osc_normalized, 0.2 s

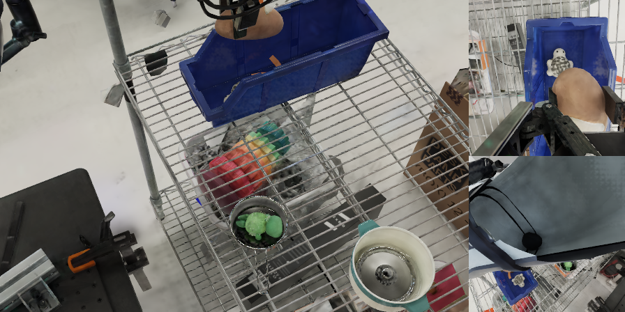R 629 379 212, -1 0 -100, -2 100 0, 51. Camera 365 -259 904, 20 49 -85, 92 -39 0

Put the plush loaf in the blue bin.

[0.020, 0.012, -0.157, 0.009, 0.013, 0.001, 0.73]
